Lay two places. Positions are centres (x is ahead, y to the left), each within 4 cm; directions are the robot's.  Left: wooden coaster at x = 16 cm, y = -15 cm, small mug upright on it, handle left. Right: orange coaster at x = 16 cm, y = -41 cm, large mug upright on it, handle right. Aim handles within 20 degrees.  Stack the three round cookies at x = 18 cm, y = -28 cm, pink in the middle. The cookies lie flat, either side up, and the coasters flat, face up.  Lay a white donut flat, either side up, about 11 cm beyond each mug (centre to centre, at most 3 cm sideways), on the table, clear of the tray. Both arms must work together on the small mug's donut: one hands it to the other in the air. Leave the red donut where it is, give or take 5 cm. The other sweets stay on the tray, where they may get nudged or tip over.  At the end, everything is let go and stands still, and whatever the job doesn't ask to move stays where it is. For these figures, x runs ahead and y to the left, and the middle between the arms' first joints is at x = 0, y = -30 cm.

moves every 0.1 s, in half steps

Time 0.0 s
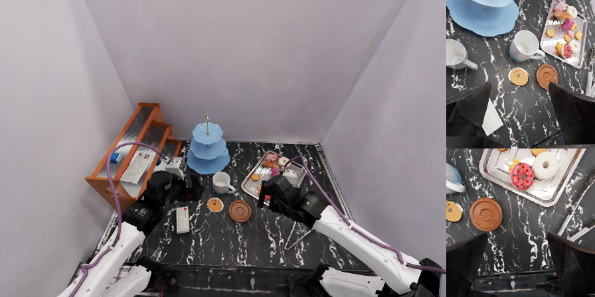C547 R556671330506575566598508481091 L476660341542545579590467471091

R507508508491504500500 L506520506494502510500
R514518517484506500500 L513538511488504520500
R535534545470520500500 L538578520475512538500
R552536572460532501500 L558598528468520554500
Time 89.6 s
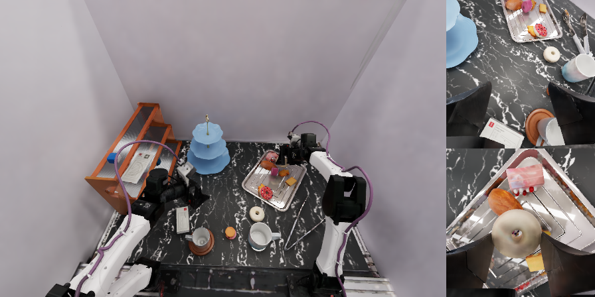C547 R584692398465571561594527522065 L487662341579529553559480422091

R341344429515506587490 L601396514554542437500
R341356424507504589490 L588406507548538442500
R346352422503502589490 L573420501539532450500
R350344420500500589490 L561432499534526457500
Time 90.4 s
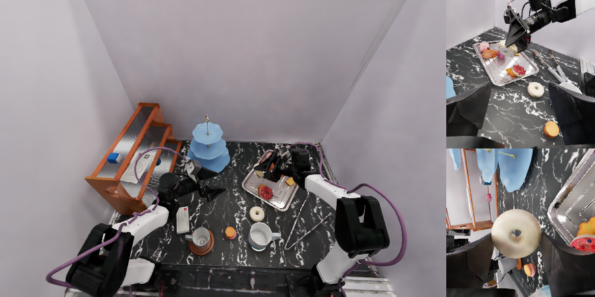C547 R545676371428543554549587497065 L504656346592492538536480409091

R364350403476484586490 L510478485508506493500
R365352398472482583490 L509480486508506493500
R380362404474480573490 L509484488506506494500
R392372409478478564490 L509486488504506495500
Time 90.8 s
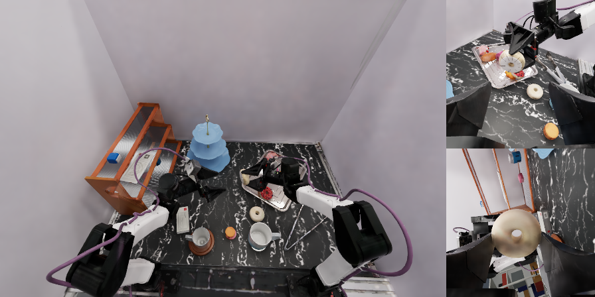C547 R526669358414528543519595476065 L504654345592490537535481408091

R420390427490480549490 L508490489504504498500
R441406441498484535490 L503496494
R465416460508488523490
R479422473514490517490
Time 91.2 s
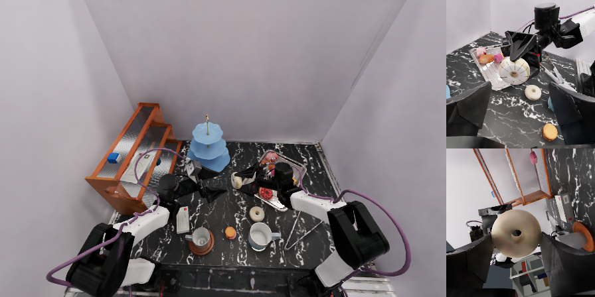C547 R519665351409521537507594466065 L505654344593489535533482407091

R487426480518492513490
R490430481519492510490
R489434479519492510490
R489434479519492510490
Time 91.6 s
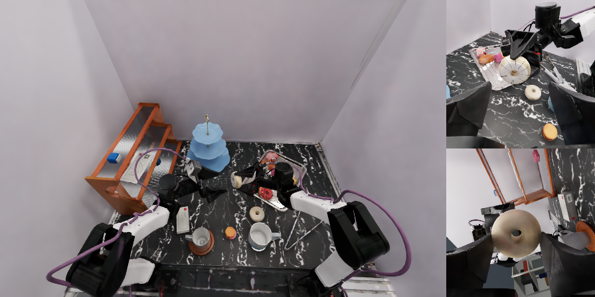C547 R518663351409519537506594467065 L505654344593489535533482407091

R490438481518494508490
R492450486515494506490
R497470495509498504490
R499490503
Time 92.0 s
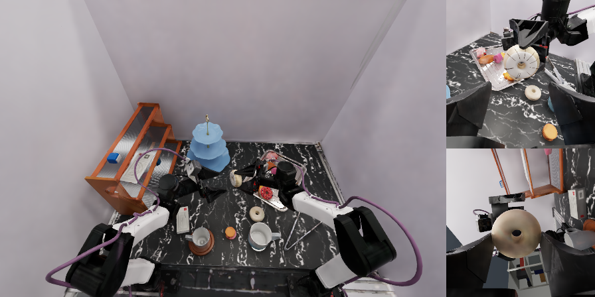C547 R517656348407512535503596474065 L505653344593489535533482407091

R499500507
R499502507
R499502507
R499502507
R499504507
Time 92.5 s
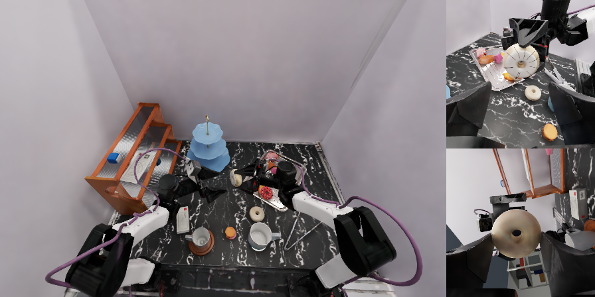C547 R517655348407512535503597475065 L505653344593488535533482407091

R498506505
R500508504
R500508504
R500508504
R499506503
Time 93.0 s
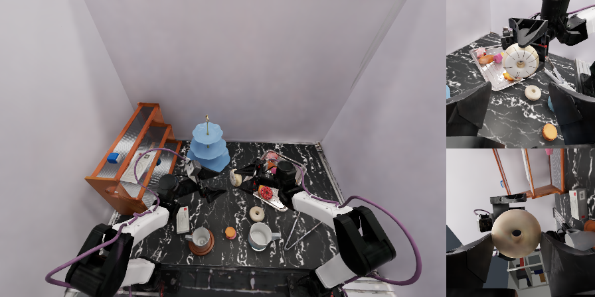C547 R517656349407512535503597474065 L505654344593489535533482407091

R499504503
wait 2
L515496510499498498500
L529492521497494499500
L552486529
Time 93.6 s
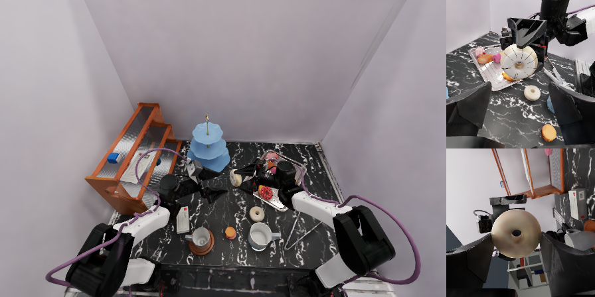C547 R517656349407512535503597474065 L507654344593489535533481408091

L568480538500494500500
L567478544504494498500
L560484540505494497500
L548492533504496498500
